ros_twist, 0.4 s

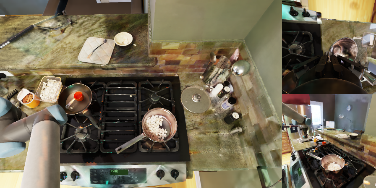R 375 403 177, 1 22 -98, 0 98 22, 6. Camera 182 -134 915, 46 0 -89, -1 -100 0

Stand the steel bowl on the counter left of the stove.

twist: {linear: {x: -0.013, y: 0.031, z: -0.223}, angular: {x: -0.01, y: 0.01, z: 0.00}}
gripper: {position: 0.000}
